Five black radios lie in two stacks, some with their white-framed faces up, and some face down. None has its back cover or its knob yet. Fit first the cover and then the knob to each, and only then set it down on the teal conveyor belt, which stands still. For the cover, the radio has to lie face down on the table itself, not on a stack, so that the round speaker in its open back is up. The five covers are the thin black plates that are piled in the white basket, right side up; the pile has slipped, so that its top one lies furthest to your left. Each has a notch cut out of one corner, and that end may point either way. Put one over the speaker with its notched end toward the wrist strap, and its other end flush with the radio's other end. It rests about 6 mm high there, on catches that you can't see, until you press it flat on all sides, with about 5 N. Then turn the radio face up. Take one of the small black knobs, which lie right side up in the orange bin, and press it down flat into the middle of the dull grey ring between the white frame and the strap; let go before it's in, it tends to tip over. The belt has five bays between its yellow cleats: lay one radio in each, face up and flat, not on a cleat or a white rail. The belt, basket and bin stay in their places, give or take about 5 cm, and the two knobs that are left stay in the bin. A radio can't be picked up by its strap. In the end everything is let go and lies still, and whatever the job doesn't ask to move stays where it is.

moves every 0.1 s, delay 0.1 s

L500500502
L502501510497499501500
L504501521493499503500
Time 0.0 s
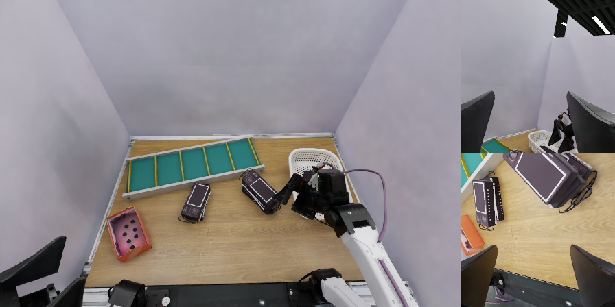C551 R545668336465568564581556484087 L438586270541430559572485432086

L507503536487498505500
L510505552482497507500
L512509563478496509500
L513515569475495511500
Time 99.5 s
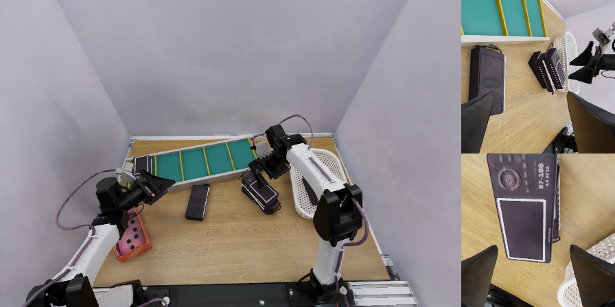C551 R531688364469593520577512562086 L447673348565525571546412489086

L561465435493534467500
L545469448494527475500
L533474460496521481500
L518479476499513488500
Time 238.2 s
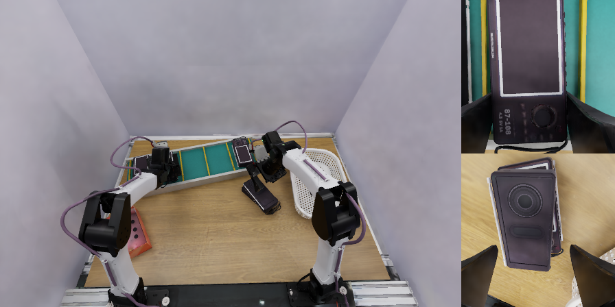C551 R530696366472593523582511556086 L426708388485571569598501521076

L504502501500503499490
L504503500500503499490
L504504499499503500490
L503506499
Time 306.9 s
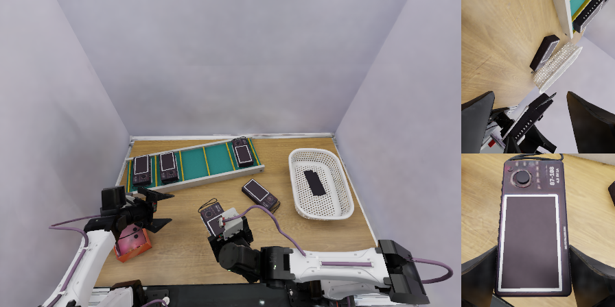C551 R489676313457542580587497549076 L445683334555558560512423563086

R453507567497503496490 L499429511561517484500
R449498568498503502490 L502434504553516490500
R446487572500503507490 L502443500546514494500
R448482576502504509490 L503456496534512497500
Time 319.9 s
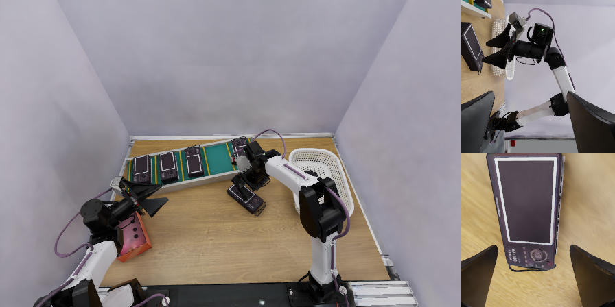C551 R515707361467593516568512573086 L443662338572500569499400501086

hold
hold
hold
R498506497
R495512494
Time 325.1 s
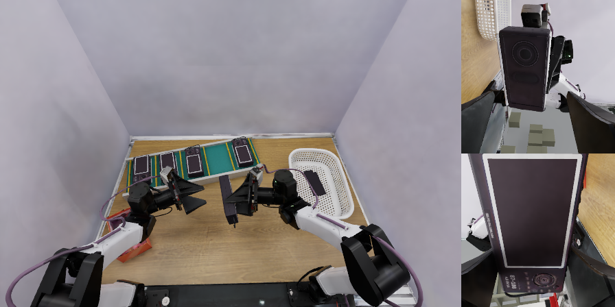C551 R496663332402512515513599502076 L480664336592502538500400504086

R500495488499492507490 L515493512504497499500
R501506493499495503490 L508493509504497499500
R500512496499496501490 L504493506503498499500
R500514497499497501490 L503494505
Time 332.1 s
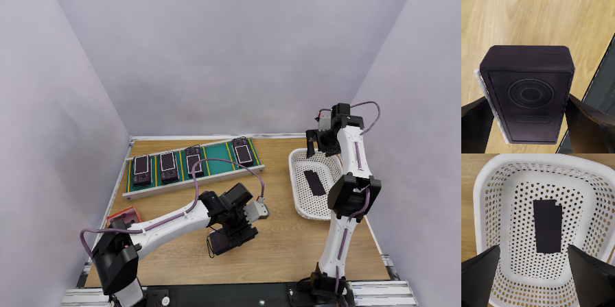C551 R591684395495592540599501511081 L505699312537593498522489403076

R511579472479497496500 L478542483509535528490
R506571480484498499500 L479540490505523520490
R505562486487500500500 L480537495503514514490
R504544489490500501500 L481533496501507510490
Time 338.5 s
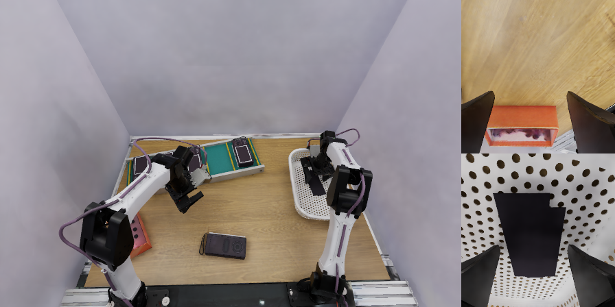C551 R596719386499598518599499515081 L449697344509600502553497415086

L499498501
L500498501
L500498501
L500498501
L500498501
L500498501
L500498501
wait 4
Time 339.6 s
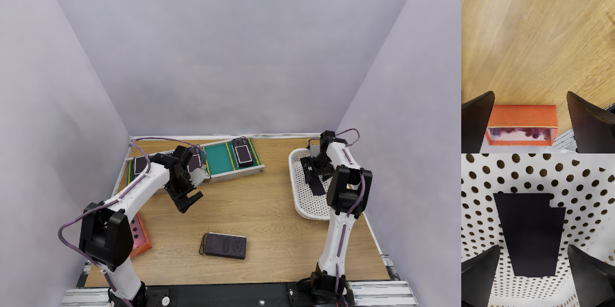C551 R596719386499598518599499515081 L448697344510600503554497416086

hold
hold
R500501500500501500469
R500501500500501500469
R498501500500501501478
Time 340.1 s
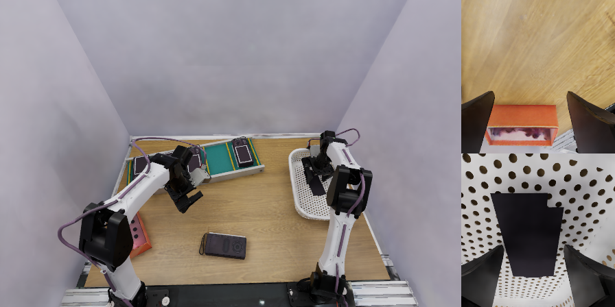C551 R597719386500598518599498515067 L448696344510599503554497416086

R497500500500501501488
R497500500500501501488
R497500500500500501488
R497500500
R497500500
R497482500502500501490
R497464500504500500490
R497437500506500500490
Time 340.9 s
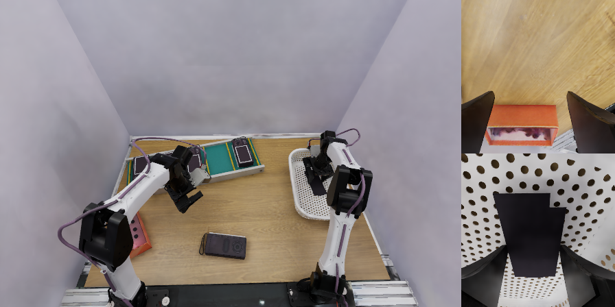C551 R597719385500599517599498515062 L448696344510599503554497416086

R498410502509500498490
R483395497511495498490
R467392486510491498490
R443415467505483499490
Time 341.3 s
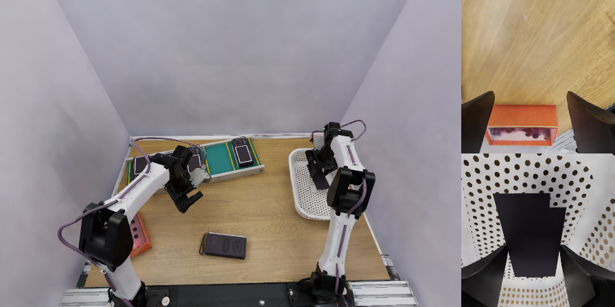C551 R596705387500598521599497515062 L448696344510599503554497416086

R423439460501477499490
R414464454499472500490
R415479452497471500490
R422483452498472500490
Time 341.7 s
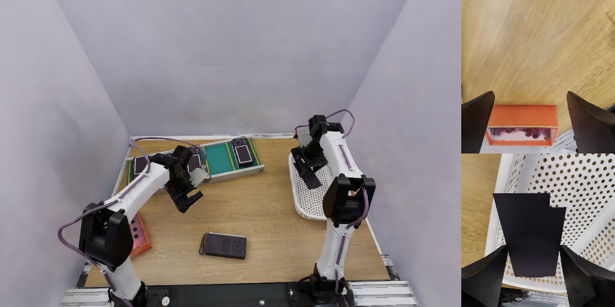C551 R573690375495598519593498536062 L449696344510599503554497416086

R426481455501473499490
R427478453503473500490
R428478452505473501490
R430479450506473501490
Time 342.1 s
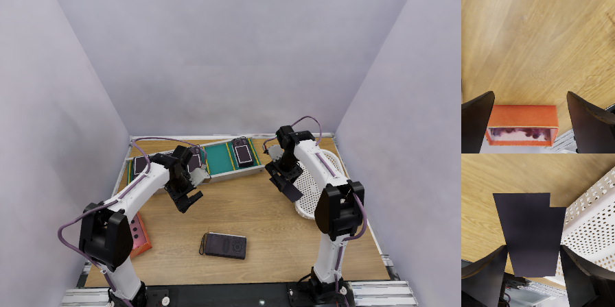C551 R547691359491599509579501561062 L449696344510599503554497416086

R432481450507473502490
R433482449507474503490
R434484448506474503490
R435484446506475503490
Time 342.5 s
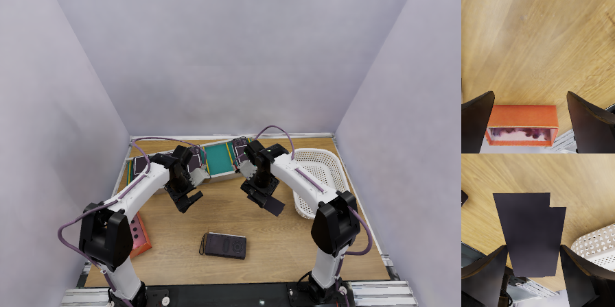C551 R524689341489599506557501582062 L449696344510599503554497416086

R436485444506476503490
R439485442505476504490
R441486442505476504490
R448494449505479504490
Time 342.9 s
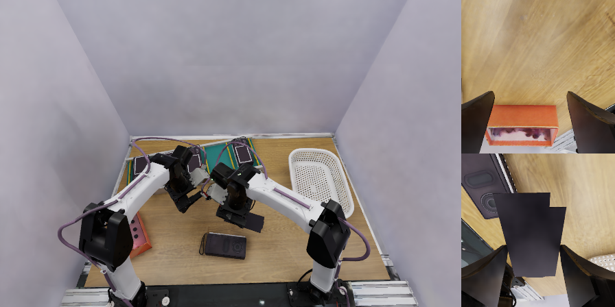C551 R503689321486599503529501596062 L449696344510599503554497416086

R451503457504482504490
R466523475504489503490
R479538490504495503490
R490537500504499503490
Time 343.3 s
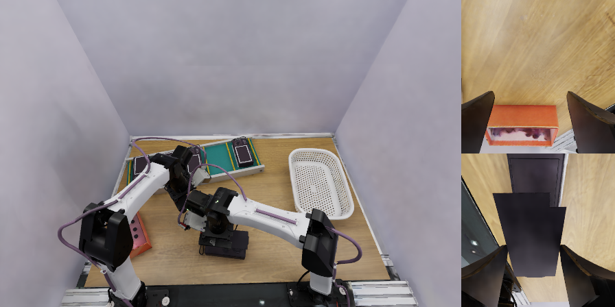C551 R490693305485599500509501600062 L449696344510599503554497416086

R494531504504501503490
R491514507505501505490
R492504507505501505490
R495497506504501504490
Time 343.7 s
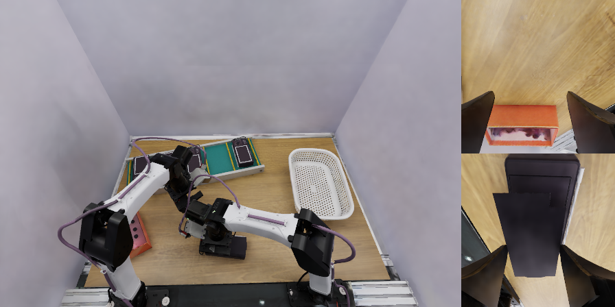C551 R490704304485599500508501600062 L449696344510599503554497416086

R498496504504501503490
R500496503503501502490
R500496502503500501490
R501494503503500501490
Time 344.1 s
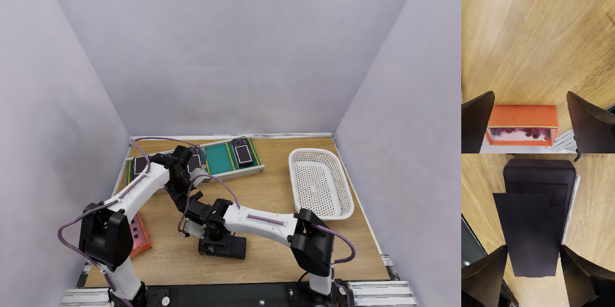C551 R489705305483599501508501600062 L449696344510599503554497416086

R500494502
R500494503
R500494502
R500494501
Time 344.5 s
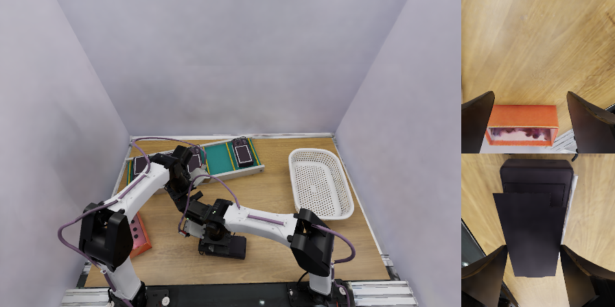C551 R489705305484599502508499600062 L449696344510599503554497416086

R500494500
R500495500
R501498500
hold
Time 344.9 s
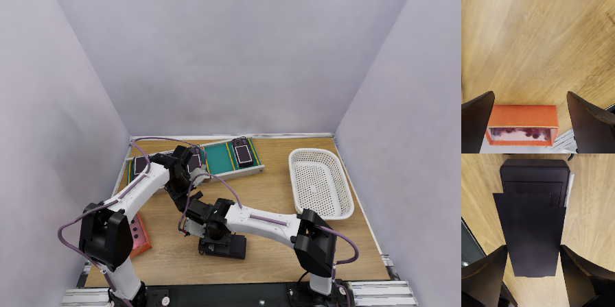C551 R488703306482598503508498600062 L449696344510599503554497416086

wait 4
R501509499499501499490
R502517499499502499490
R501521499499503499490
R499521500
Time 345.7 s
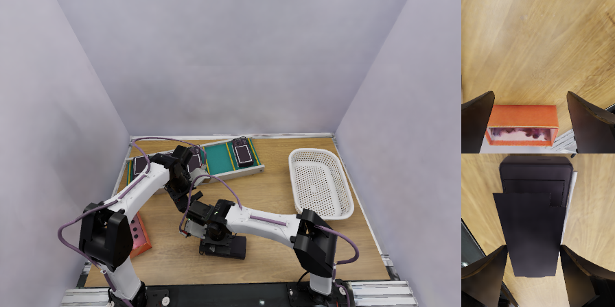C551 R490705305483599503509499600062 L449696344510599503554497416086

R496519502
R495519502
R496516501
R497513501
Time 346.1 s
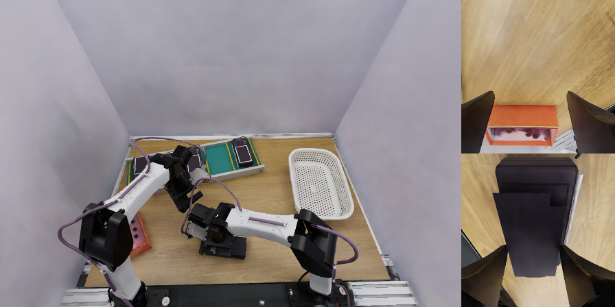C551 R490709305482598503510498599062 L449696344510599503554497416086

R498511501499501498525
R499511500499501498525
R499510500499501498521
R499511500
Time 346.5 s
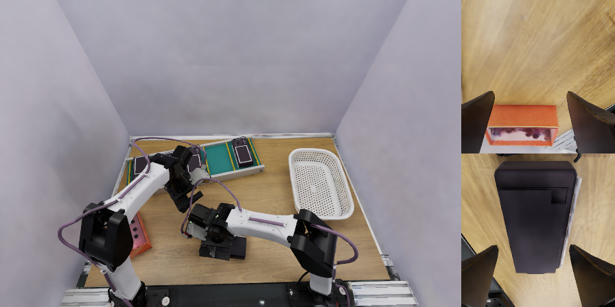C551 R489709305482598504510498599085 L449696344510599503554497416086

R500510500
R500508500
R500504500
R500487500
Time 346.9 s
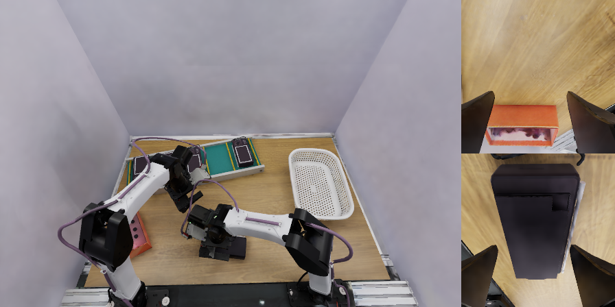C551 R489712305483599503511499599086 L449696344510599503554497416086

R500473500
R500466500
R498462501
R500478501501500501460
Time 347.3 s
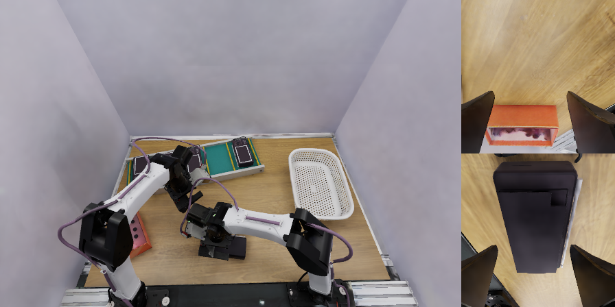C551 R489709305484599503511499599086 L449696344510599503554497416086

R503494499501500501460
R503505499501500502460
R503512499501500502484
R500511500501500503489
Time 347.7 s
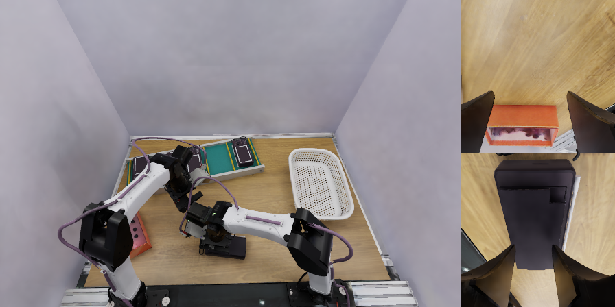C551 R490709305485599502511499599039 L449696344510599503554497416086

R496508502502500504500
R499509500500499502500
R502513498499499500500
R508519495497499496500
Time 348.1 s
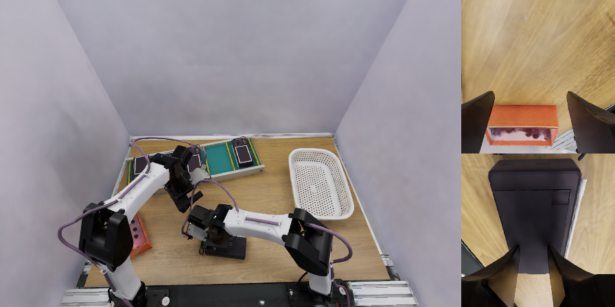C551 R490712305485599503512499599033 L449696344510599503554497416086

R512526493496499494500
R518534490494499490500
R524542487493499487500
R524542487493499487500
R524541487493499488500
R514528492495499492500
R506517496498499497500
R500507499499499500500
R496498501501499503500
R496480501
R496462501
R501445508498511511500
R507432514495522520500
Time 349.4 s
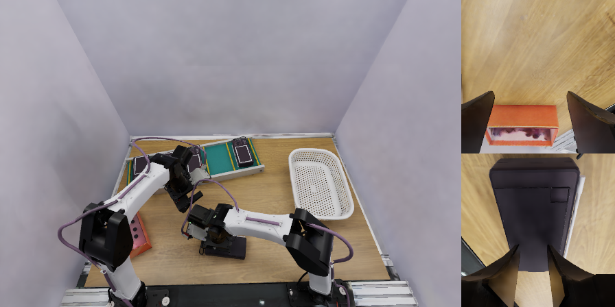C551 R490710305485599503512498599032 L449696344510599503554497416086

R517437520492535529500
R521445522489542535500
R520460519487545538500
R513469519486544541500
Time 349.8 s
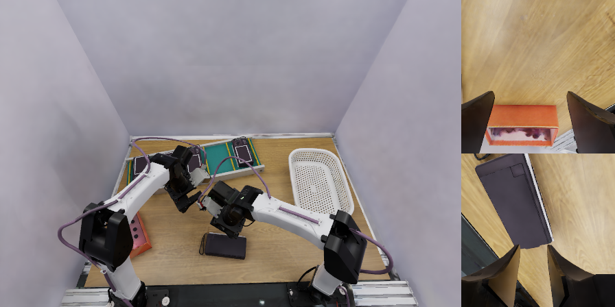C551 R496693315464593509545509589032 L449696344510599503554497416086

R509468522487543545540
R508462526489542548540
R511455529492540552540
R514451531494538554516
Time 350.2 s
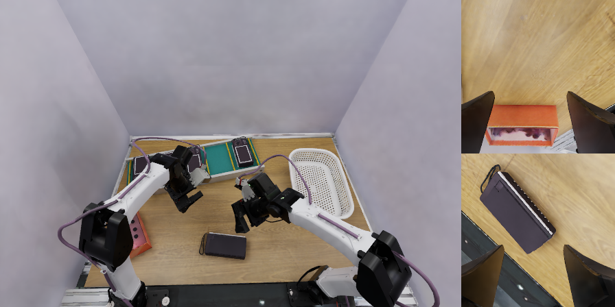C551 R507690323442579521574540554073 L448696344510599503554497416086

R522448531496535557511 L514502492499505500500
R527444531498532558500 L528503485498511500500
R537438528501528560500 L548505473496520499500
R545431524504524561500 L564508463495527499500
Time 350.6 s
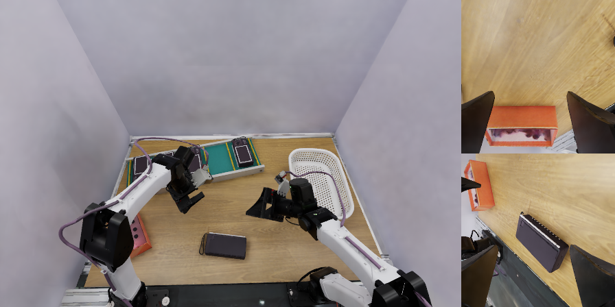C551 R522683334428550548563577514085 L452696342510599503550497413086

R549428515509517556500 L570510456493530499500
R549427507513510550500 L570512453491530499500
R537433498516503537500 L567514452490529499500
R529443494515499528500 L564514450489529500500
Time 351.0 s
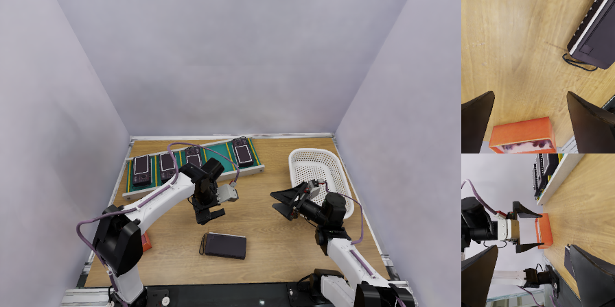C551 R542673343431514571518598499085 L474698332511599498522496402086

R516457490513496517500 L556513452490526500500
R503466487513494508500 L549511455490524500500
R495475487512494502500 L534510463491518501500
R495484490509496500500 L523508471492513502500
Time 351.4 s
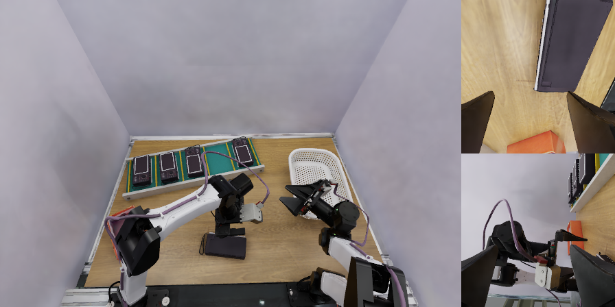C551 R549663343432495573498600505085 L493700321511599490495491401086

R497491493506497499500 L510517475493508502500
R498494494505497498500 L501525475493505502500
R498496496503498498500 L497530476494503502500
R499498498 L496531477495502502500
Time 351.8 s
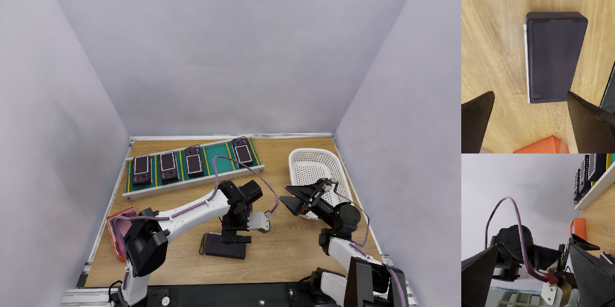C551 R548660341429491570497600510085 L497703316509599487488488401086

L501519483496502500500
L503510488497501499500
L503505490497501499500
L501505490497500500500
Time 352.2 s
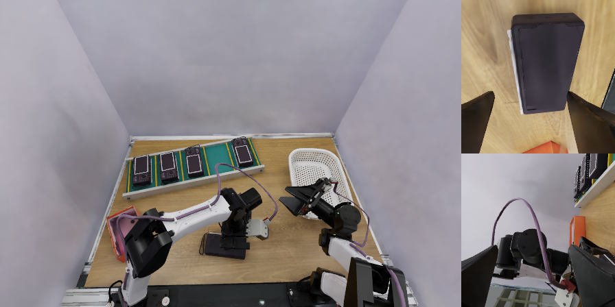C551 R547660340429491570498599510085 L496708313508599486486487402086

L500505489496500500500
L499505489496500500500
L499504489496500501500
L498503491
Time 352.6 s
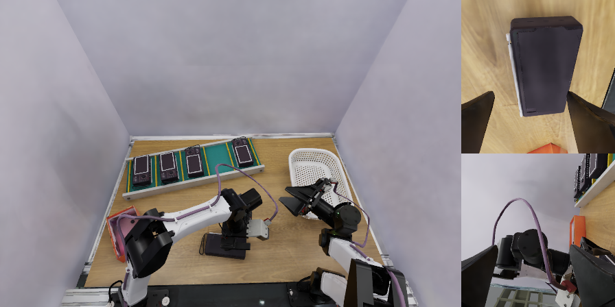C551 R547660340429492570498599510085 L497709312508598485486486402086

L500501495
L498501497
R501498501 L498500499
L498500500
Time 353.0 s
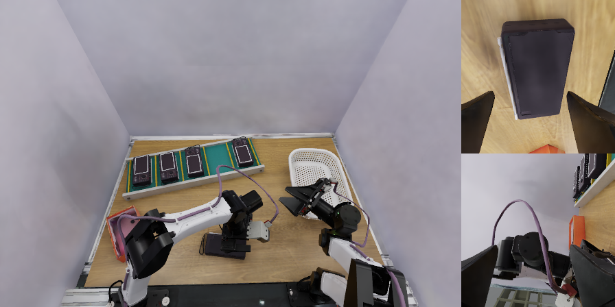C551 R547660340429492570498600510085 L497710311508598483486484402086

L498500500
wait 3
L495506497
L492513494500499500500
L490517492
L494514493502498498500
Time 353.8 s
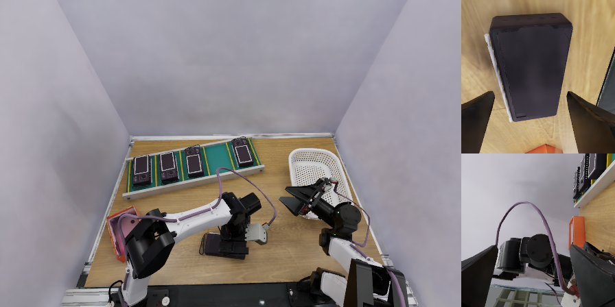C551 R548660341429492570498599510085 L494713308504598480487481403086

L504507500504498495500
L508503502504499494500
L508503503508499495500
L508504504513500495500
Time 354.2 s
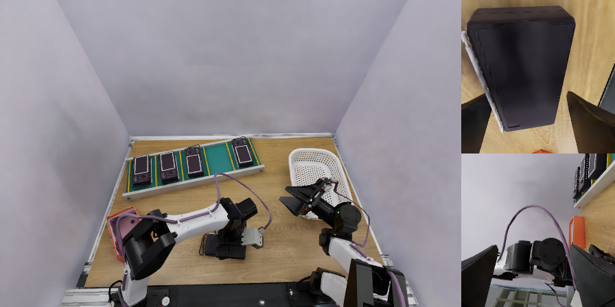C551 R548660341429492570498599510085 L492717307505598481489481402086

L507502504515500495500
L507500505516500495500
L507498507512499496500
L507497508509499496500
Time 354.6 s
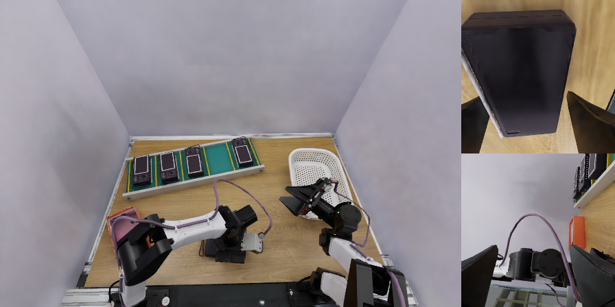C551 R548660341429492570498599510085 L492720306506599490487491401086

L507496508506499497500
L506495508505500497500
L506495508505500497475
L505495508505500497475
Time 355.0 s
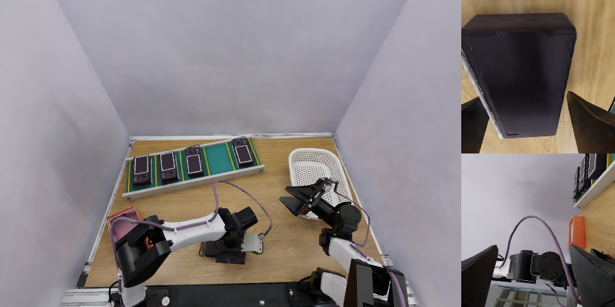C551 R548660341429492570498599510085 L492720306507599492488493401083

L505495507505500498482
L504495505504500498486
L505495505503500498486
L504496504502500498486
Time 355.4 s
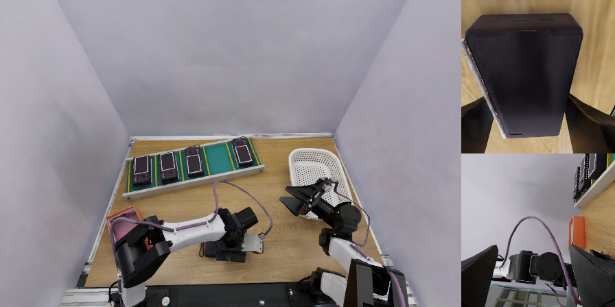C551 R548660341429492570498599510085 L493720307508600495488496401076

L503496502
L501497501
L501480500
L500464500
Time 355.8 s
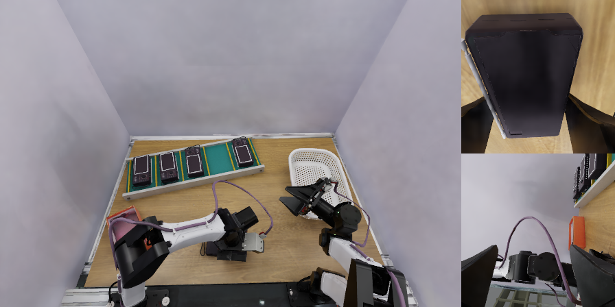C551 R548660341429492570498599510085 L493719308509600497488498401076

L502440505504505491490
L504422511508510482490
L504426517514518471490
L506437521518525464490
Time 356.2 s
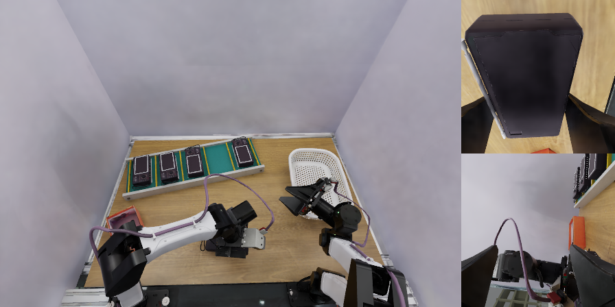C551 R548660341429492570498599510085 L495703310520598503484506401076

L506456523524529462490
L511469523528532462490
L519468524536533462490
L526458527542534460490
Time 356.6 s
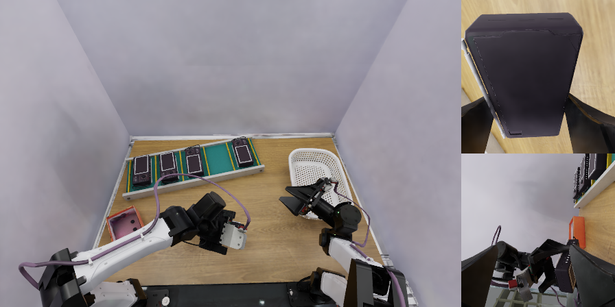C551 R548660341429492570498599510085 L490690315552584514472533410076

R485500499501502502500 L528447527550533461490
R471499499502503503500 L527439526555532461490
R448500496502505504500 L523436522560529464490
R435506495499508504500 L519434518563527466490
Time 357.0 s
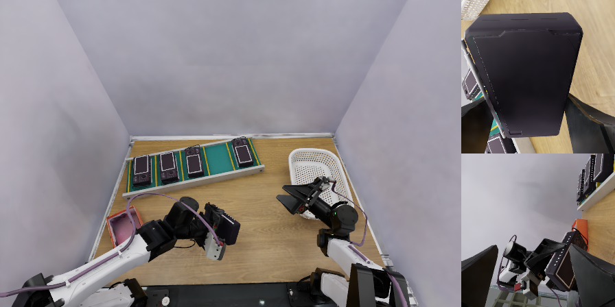C551 R542657340429487569497599515085 L491685321578558524468570436076

R434512496495514501500 L515434514561524470490
R440517501492519497500 L513432511559522472490
R453521505492521494500 L511435507551518476490
R462521508493521492500 L510444503543515480490
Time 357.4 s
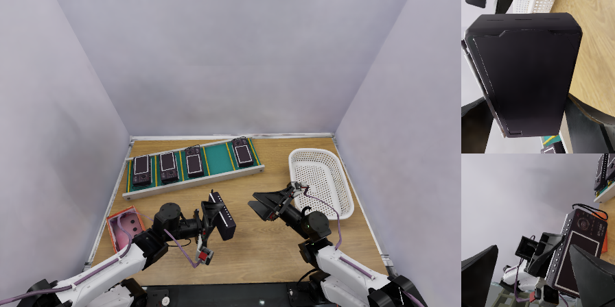C551 R517655332429484568492598516085 L492675326592527529478595478076

R475517512495518492500 L509458499532511486490
R482514510497514493500 L507468498523508490490
R492512508498510495500 L505476499516506493490
R496511505499506495500 L504482500512504495490
